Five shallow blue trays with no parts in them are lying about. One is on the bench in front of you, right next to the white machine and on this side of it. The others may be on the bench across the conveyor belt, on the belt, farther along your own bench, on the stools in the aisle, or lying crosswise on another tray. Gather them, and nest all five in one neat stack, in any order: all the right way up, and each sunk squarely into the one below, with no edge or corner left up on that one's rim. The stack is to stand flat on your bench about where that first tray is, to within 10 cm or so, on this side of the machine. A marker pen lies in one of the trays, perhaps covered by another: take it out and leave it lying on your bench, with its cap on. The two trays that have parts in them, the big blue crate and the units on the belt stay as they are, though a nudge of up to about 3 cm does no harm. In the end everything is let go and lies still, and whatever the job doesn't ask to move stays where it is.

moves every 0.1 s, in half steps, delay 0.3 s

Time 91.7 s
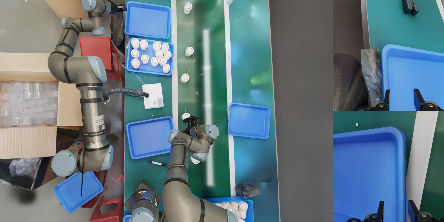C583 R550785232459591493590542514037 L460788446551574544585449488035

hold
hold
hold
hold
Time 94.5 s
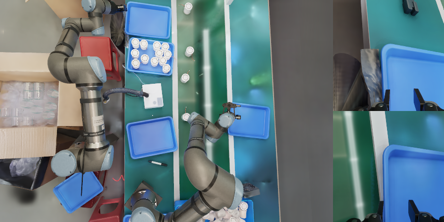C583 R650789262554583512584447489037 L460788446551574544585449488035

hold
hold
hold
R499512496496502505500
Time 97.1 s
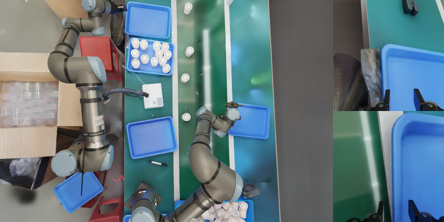C583 R655806257539592495591460488037 L460788446551574544585449488035

R500498500500500500463
hold
R499486498500500500476
R499474498500500500487
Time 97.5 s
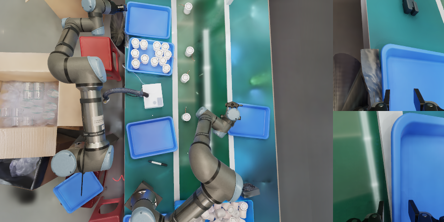C583 R655806257539592495591460488031 L460788446551574544585449488035

R499472498500500500487
R500462500500500500487
R501458502
R501462502
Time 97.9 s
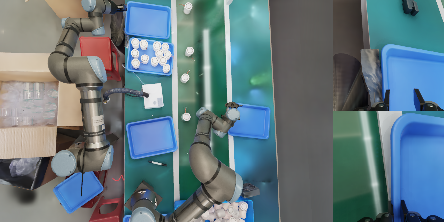C583 R655806257539592495591460488013 L460788446551574544585449488035

R500458500
R500456500
R500462500
R500470500
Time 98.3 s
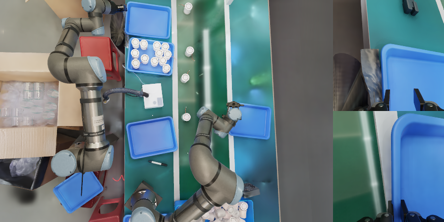C583 R655802257539592495591460488013 L460788446551574544585449488035

R500480500
R500488500
R500492500
R500494500
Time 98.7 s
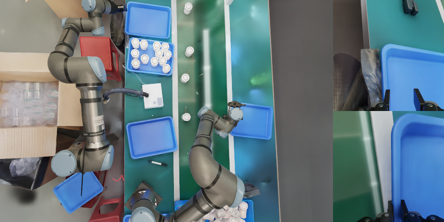C583 R655798257539592495591460488013 L460788446551574544585449488035

R500496500
hold
hold
hold
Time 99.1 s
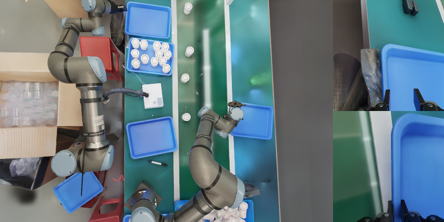C583 R655796257539592495591460488013 L460788446551574544585449488035

hold
R498500501500502500490
R490498502501506502490
R475494503501512504490
R456488504502520506490
R437482505502528510490
R419478503504536512490
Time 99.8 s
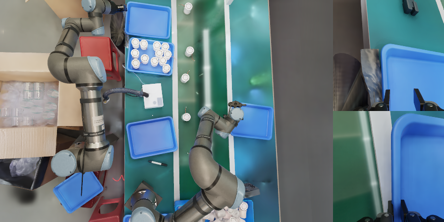C583 R655796257539592495591461488013 L460788446551574544585449488035

R402472500502542513490
R387466496502550513490
R375460490500556514490
R364454483499562513490
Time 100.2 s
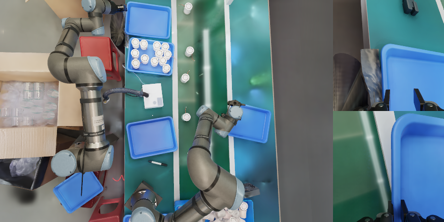C583 R648794257535593491591464478013 L460788446551574544585449488035

R355450475496566512490
R349446466492568510490
R345442460490570507490
R343440451486572505490
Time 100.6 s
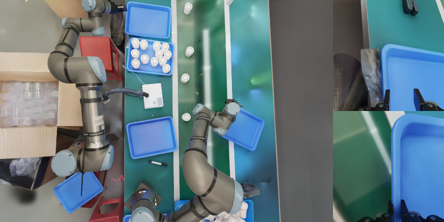C583 R634790257527595485585469458013 L460788446551574544585449488035

R344438445484572501490
R350436439483572500490
R356436435482570495490
R365438433481566494490
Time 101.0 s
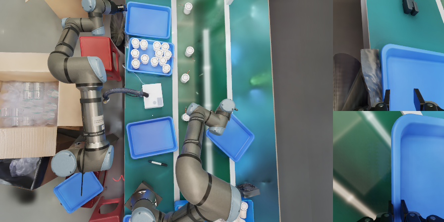C583 R615783252518595475571470436013 L460788446551574544585449488035

R375440434480560492490
R386444436481554491490
R400448441481548491490
R416456446483542490490
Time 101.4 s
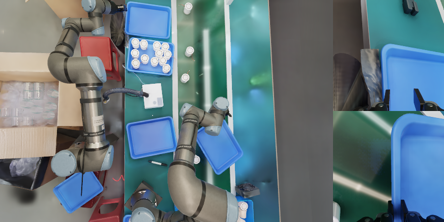C583 R598775245510593464549464421013 L460788446551574544585449488035

R433464457487534492490
R453474467490524492490
R468484479492514496490
R481490487496508498490
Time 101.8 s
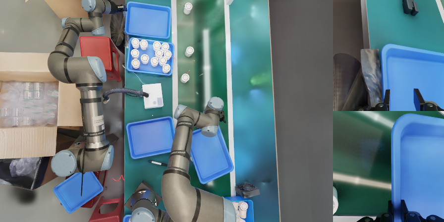C583 R586769238505589456530456415013 L460788446551574544585449488035

R490496492
R495498496
hold
hold
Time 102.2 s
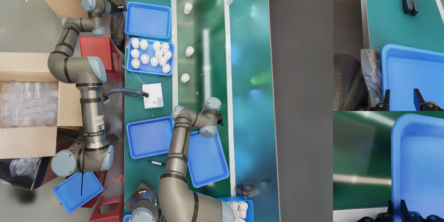C583 R582767235503588452522453415013 L460788446551574544585449488035

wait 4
R498502501500502500490
R494506499502508499490
R489512498505516497490
R482518498507526495490
R473526497509538491490
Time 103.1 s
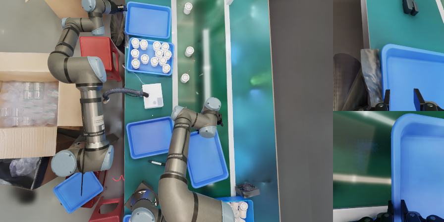C583 R581766234503588452522453415013 L460788446551574544585449488035

R466532497510550490490
R458538495512560489490
R452542494514568488490
R447546493514576488490
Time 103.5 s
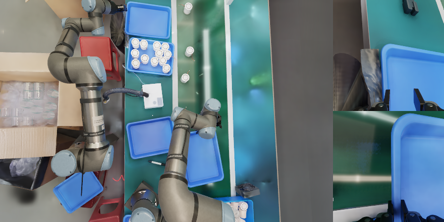C583 R579768234500589454512454412013 L460788446551574544585449488035

R442546494515584490490
R438546495513590491490
R435544494511594492490
R433540495508596494490
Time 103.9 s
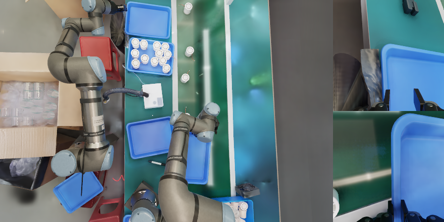C583 R573773233492591460486459410013 L460788446551574544585449488035

R431538495508596497490
R432532497504596499490
R433528495503594500490
R436524496501590504490
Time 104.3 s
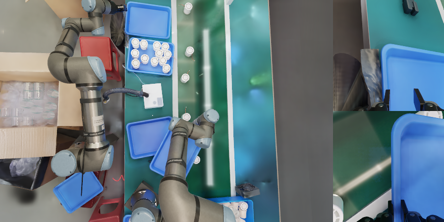C583 R565779233482593469451464420013 L460788446551574544585449488035

R438520495499586506490
R443514496497580507490
R448510495497572507490
R453506496497564507490
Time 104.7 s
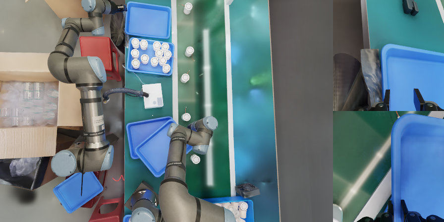C583 R557783232472594480424465445013 L460788446551574544585449488035

R462504498497554507490
R469502497497544507490
R477502499498532504490
R487502499498520504490
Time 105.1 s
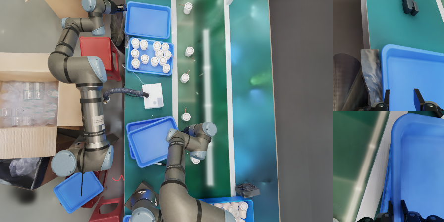C583 R550784231464593489412463471013 L460788446551574544585449488035

R493500500500512503490
hold
hold
hold
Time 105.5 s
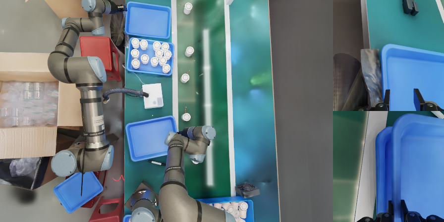C583 R547784231461592493410460484013 L460788446551574544585449488035

hold
hold
hold
hold
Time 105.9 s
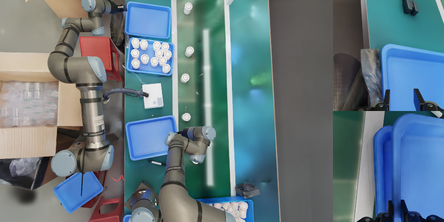C583 R547784231460592494409460486013 L460788446551574544585449488035

R499512498
R498522497
R497532495498498501490
R495540496
R495542496
R496544498
R496542498
R497540500
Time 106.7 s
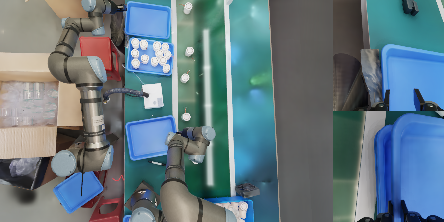C583 R547787231460591494410460486013 L460788446551574544585449488035

R497536500
R497530500
R499526498
R500524500
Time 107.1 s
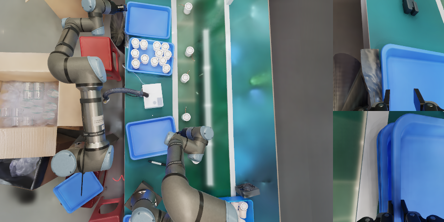C583 R547792231460591494410459486013 L460788446551574544585449488035

R500518500
R500512500
R498506501
hold
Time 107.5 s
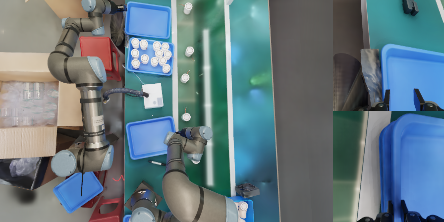C583 R546795230460591493410459486013 L460788446551574544585449488035

R500502503500498500524
R501500502500498500524
R500498500500498500524
R500498500498500501524
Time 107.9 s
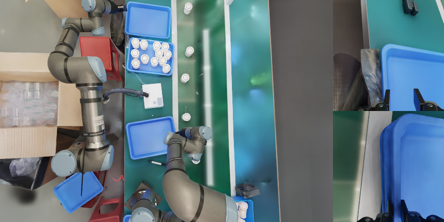C583 R546797230460591493410459486013 L460788446551574544585449488035

R504486499498500501516
R507476500
R508476501
R513466501
